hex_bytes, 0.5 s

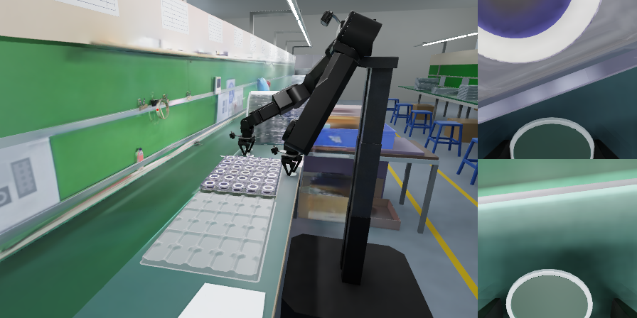R 45 460 1562, -1 100 0, 38 0 92, 61. L 243 460 1233, -1 100 1, 57 0 82, 45. Camera 472, 0 31 95, 100 0 0

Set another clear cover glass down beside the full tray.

80E8037FB80E80380E95E8018027FC80080080094C
